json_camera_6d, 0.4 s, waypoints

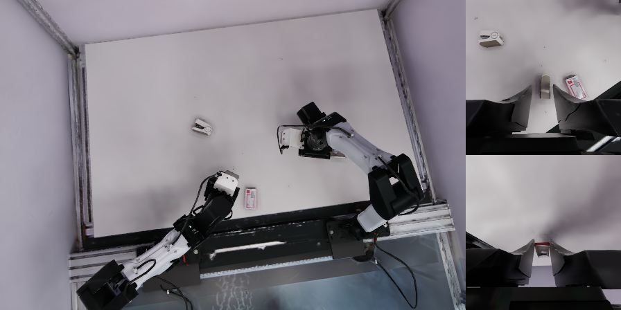R 295 -14 1156, 2 23 97, 9 -97 23, 32. L -24 96 1099, 34 -64 69, 91 41 -6, 42. Camera 1163, 0 -20 -98
{"right": {"position": [0.295, -0.014, 1.156], "rotation": [-0.996, -0.085, 0.041, 0.092, -0.969, 0.229], "gripper": 0.032}, "left": {"position": [-0.024, 0.096, 1.099], "rotation": [0.247, -0.645, -0.723, 0.908, 0.414, -0.060], "gripper": 0.042}}

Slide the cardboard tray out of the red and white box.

{"right": {"position": [0.299, -0.010, 1.173], "rotation": [-1.000, 0.000, 0.001, 0.000, -0.977, 0.213], "gripper": 0.027}, "left": {"position": [-0.015, 0.094, 1.092], "rotation": [0.233, -0.624, -0.746, 0.894, 0.438, -0.087], "gripper": 0.041}}
